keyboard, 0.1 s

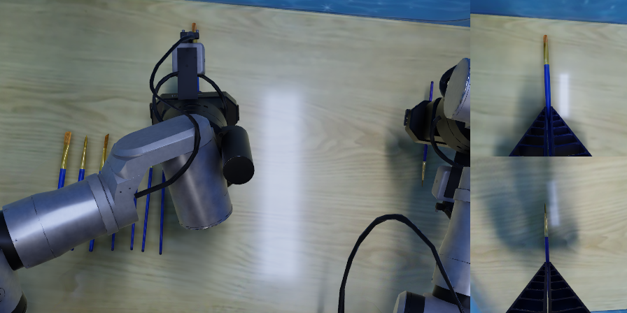R 289 927 180, 0 100 1, -99 0 15, 4. L -59 951 246, -4 82 57, 100 1 4, 6. Camera 971, 0 99 15, 100 0 0

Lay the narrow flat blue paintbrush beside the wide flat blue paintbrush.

R> x4 L> d1 r4 x6
